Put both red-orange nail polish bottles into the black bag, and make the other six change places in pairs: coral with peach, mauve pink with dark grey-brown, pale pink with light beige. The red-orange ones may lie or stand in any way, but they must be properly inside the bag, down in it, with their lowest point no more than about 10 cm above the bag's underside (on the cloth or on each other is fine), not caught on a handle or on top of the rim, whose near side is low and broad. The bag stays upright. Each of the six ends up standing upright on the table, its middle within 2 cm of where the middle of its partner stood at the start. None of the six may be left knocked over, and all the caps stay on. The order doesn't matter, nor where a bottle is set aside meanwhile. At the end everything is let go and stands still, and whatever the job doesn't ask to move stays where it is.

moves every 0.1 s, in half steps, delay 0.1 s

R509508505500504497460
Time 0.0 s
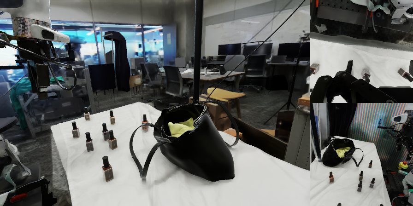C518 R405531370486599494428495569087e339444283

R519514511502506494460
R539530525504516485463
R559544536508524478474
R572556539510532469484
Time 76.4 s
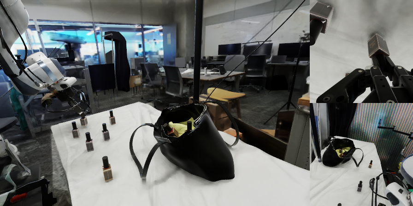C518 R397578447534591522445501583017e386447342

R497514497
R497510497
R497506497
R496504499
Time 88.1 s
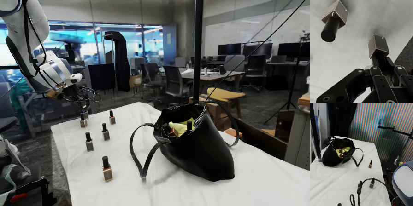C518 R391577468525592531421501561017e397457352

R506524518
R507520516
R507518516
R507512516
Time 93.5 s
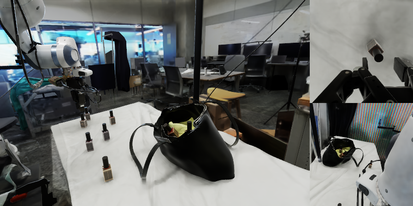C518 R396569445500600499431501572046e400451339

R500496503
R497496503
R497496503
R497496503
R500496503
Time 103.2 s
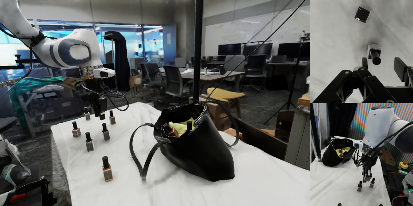C518 R434567410501600498432502573047e382439324

R514512517
R510508519
R506504521
R503500521
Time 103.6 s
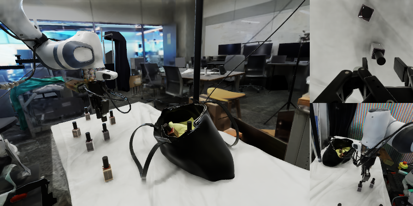C518 R436569409501600498432502573047e387440323

R503498521
R502498517
R501498511
R502500504
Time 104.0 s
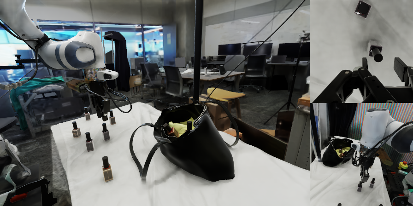C518 R436568412500600500431500573047e389441322

hold
hold
hold
hold
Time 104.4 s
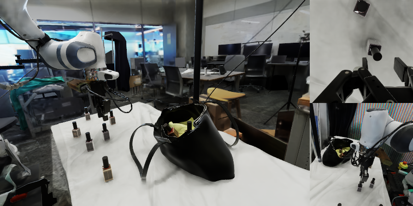C518 R437568412500600500431499573047e390441322

hold
R498520499
R498542499
R497562497
R493576499
R491568498
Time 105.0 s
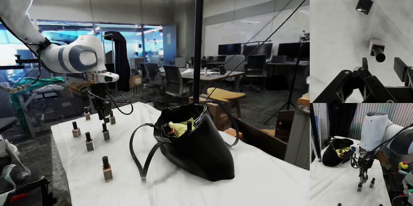C518 R437573412502600499431502572047e394443323

R492556501
R493534502500500503496
R496518502
R496506502500500500491
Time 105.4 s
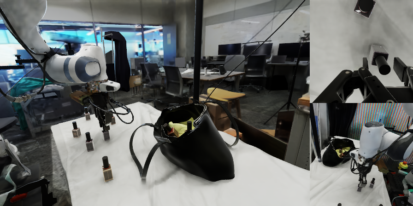C518 R437581412500600500431500572044e401446323

R499498502501500498494
R502498501501500498490
R500498500501502498494
R501498498500502500466
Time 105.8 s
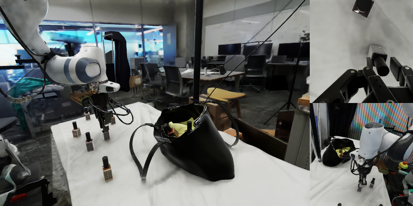C518 R436581412500600500431500572032e402446323

R500498497500500500470
R500498497498500499474
R500500497498500499484
R500484497498500499484
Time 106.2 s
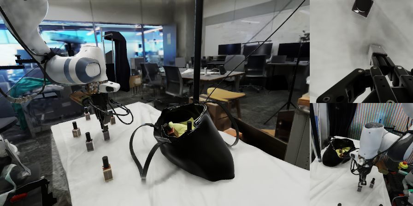C518 R436581412500600500431500572017e401446323

R500468497498500499484
R503450490
R505434481
R517432452
R526438425
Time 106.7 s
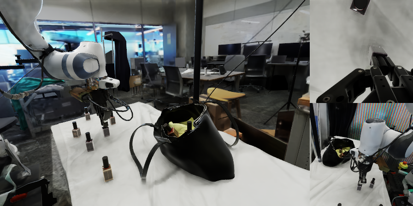C518 R437576413500600502432499573017e397444323

R531466403496496499490
R529492397494496498490
R519506412493496496490
R510524435494496498490
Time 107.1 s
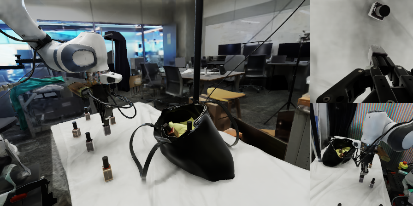C518 R441570405499600503432497573017e385440322

R505532460
R503536474
R503530484
R502530494
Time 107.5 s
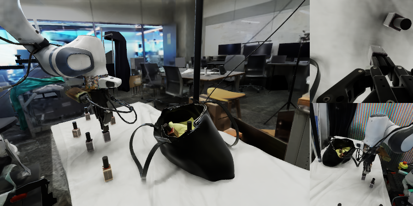C518 R443574396501600499431502573017e382439322

R500528500
R500528503e542508491
R499528504e540510492
R495522506
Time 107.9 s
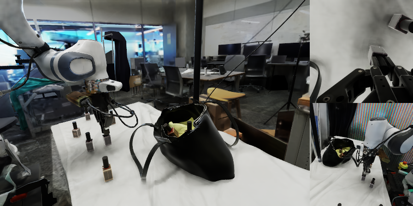C518 R444577395501600499431502572017e386440321

R495520506
R495522506
R496518505
R495514506
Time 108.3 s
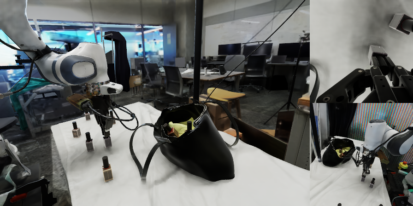C518 R444579395501600499431501572017e389441321

R495510506
R496508505
R496506505
R497506503
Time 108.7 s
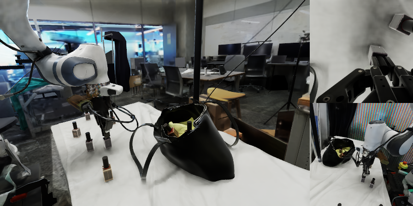C518 R443580395501600499431501572017e391441321

R497506503
R497504503
hold
hold
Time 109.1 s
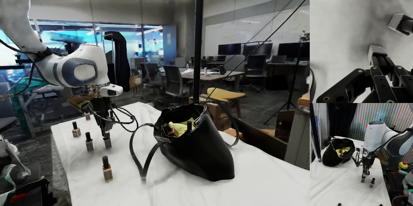C518 R443581395500600500431500572017e391441320

hold
hold
hold
R503498500498500499530
R503498500498500499530
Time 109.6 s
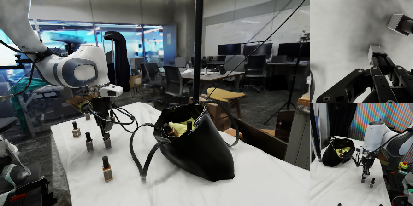C518 R443581395500600500431500572017e392441320

R503498500500500500529
R500498500500500500519
R501480498500500500509
R501464498
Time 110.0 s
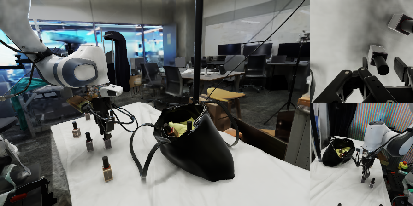C518 R443581395500600500431500572047e391441320

R497442497
R492424491
R471418481
R452416473493496496500
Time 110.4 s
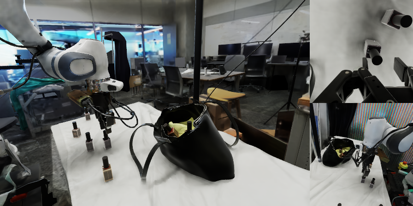C518 R443574398498600503432497573046e384440322

R436434467492496494500
R430452465492496494500
R435470462492496494500
R453482463495498496500
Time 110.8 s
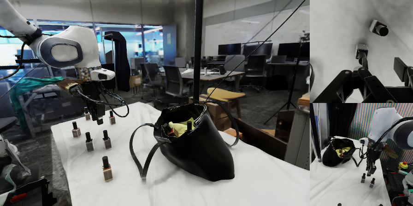C518 R435565397499600502432498573046e363439325

R466500466
R473512470
R475520474
R477522481
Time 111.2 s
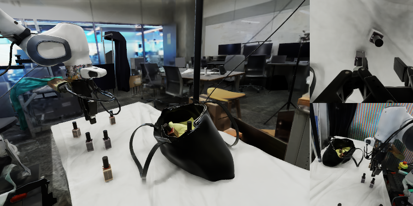C518 R430564395502600500432501573046e353440325

R479522485
R482522487
R481522489
R482520490
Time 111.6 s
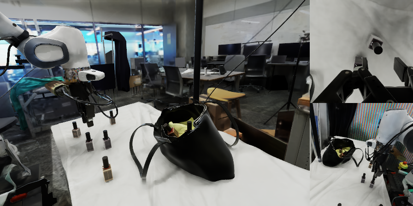C518 R428566393501600499432501573046e352440325

R486516491
R490512494
R492510494
R494508495
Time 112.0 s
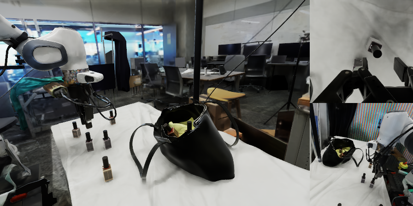C518 R426567393501600499432501573046e352440325

R495508493
R497506495
R501502496
hold
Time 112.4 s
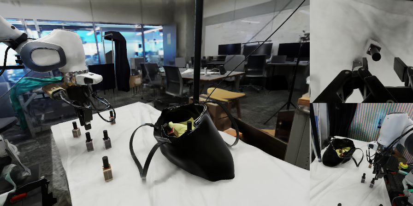C518 R425568392500600500431500573046e351440325

R504498498
R504498498
R503500500
hold
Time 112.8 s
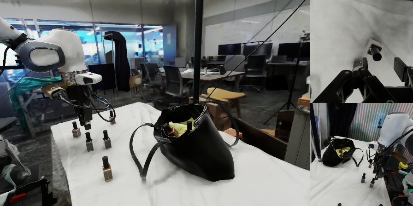C518 R426568392501600500431500572046e350440325

hold
hold
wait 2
R499522502
R499544502
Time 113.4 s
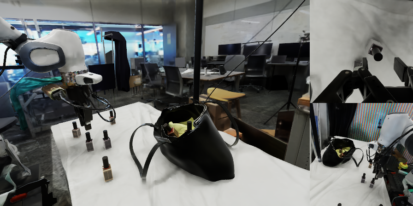C518 R426568392501600500431501573046e350440325

R499562502
R499574502
R499564502
R498552506
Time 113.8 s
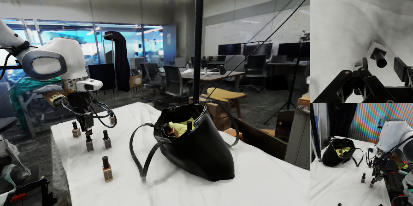C518 R426575391502600499430502572046e356440327

R498534509
R498520509
R498510509502502501490
R498504506500502500490
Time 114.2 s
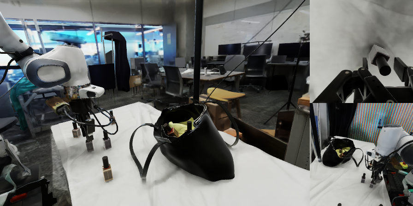C518 R426580391500600500430500572045e364439327

R498504506498502499487
R499502504498502499494
R498502506498502499466
R501500506500502500470
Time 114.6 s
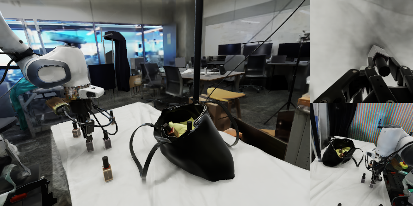C518 R426581392500600500431500572030e365439327

R502500504500500500474
R500500503502500501484
R502486501502500501484
R502474501500500500484
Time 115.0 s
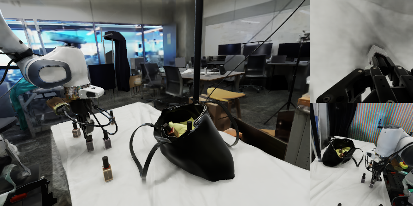C518 R426581392501600500431501572017e366439327

R502456504
R501442506
R508430525
R515422541
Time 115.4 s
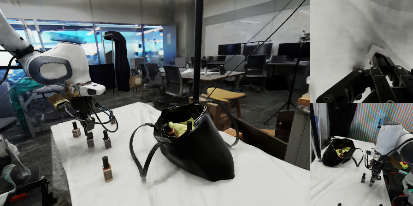C518 R427577394500600500432500573017e364439327

R524436562
R531454572
R537486575
R535510571499500507490
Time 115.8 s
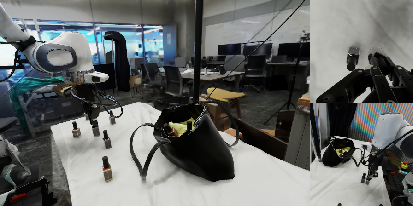C518 R431569402505600499431504572017e365439326

R524518562505502512490
R513532553509502518490
R504540539506502518490
R497544526503502513490
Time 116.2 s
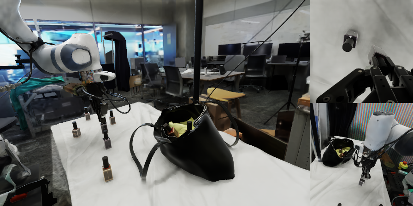C518 R437571409505600500431504572017e388441322

R489536519498500509490
R487530513
R491522508
R495520503
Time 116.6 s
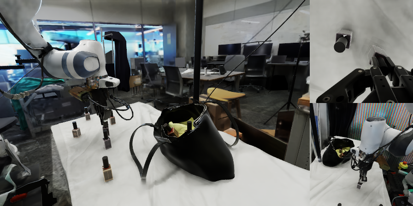C518 R437576412500600501432499573017e401445320

R496522502
R496516502
R496518502
R496518502
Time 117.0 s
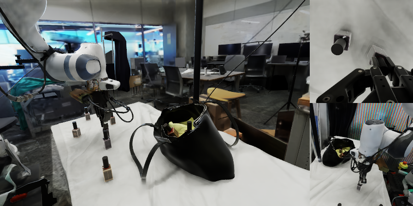C518 R437579412500600501432500573017e403446320

R497516500
R496512502
R496506502
R497504500
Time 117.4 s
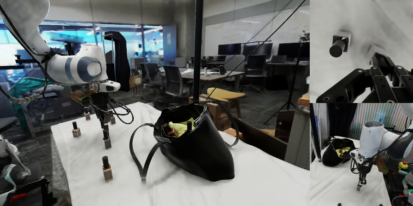C518 R437580412500600501432499573017e404447321

hold
hold
hold
hold
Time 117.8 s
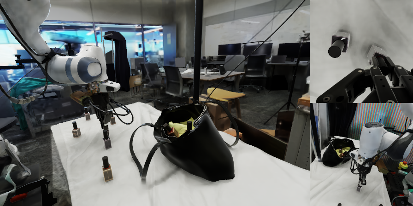C518 R437581412500600500431500573017e405447321

hold
R501498496
R502498494
R502498494
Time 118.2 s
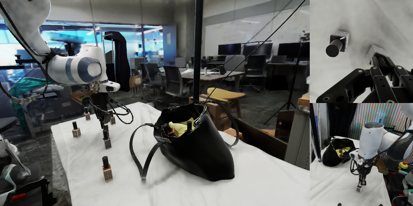C518 R436581413500600500431500572017e405447322

R501498496
R499498494
R498498496
R498500496
R495500496
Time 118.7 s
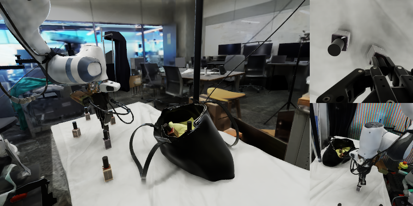C518 R437581413501600500431500573017e404447322

R495502496
R497502497
hold
hold
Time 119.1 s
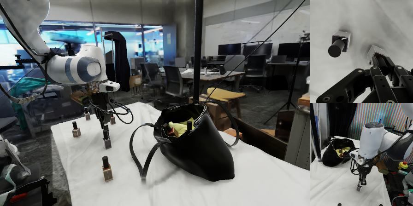C518 R437581412501600500431501572017e404447322

hold
R500500500502500501530
R500500500502500501530
R500500500502500501528
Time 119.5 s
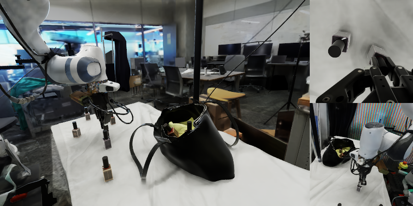C518 R437581412501600500431501572018e404447322

R500498500502500501519
R500482500502500501509
R500464500
R502438494
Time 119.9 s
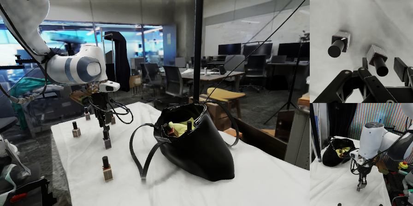C518 R436580412500600500431500573047e403446322

R506416484
R518412463
R527416442495498496500
R533444423494498492500
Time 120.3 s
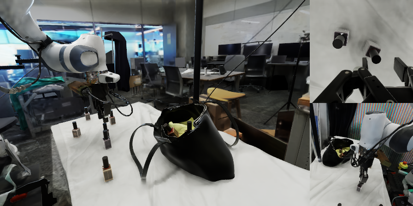C518 R437569412497600503432495573047e393442321

R535468414491498489500
R535484417489498485500e349498556
R528488438489498485500e405502533
R519498459495498491500
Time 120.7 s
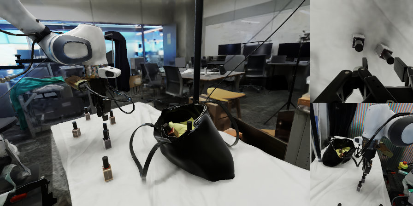C518 R440564402498600502432498573047e371439327

R511508475
R504516483
R505518488
R505518494
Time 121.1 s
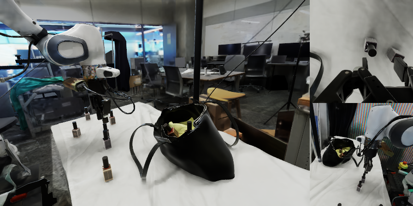C518 R442565397501600498432502573047e365439329

R507518495
R507518498
R508518499
R509514502
